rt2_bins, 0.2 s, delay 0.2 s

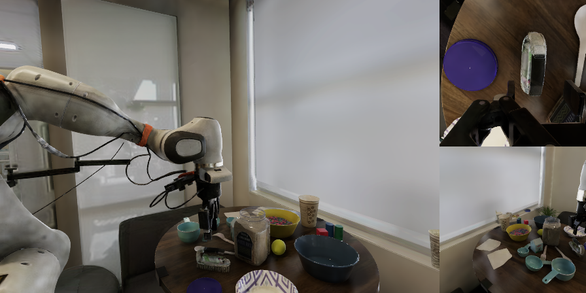R 422 30 120, 1 0 -100, 65 76 1, 58. Camera 171 -552 425, 44 89 -7, 90 -44 -2

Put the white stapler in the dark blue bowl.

0 128 128 114 128 128 128 121
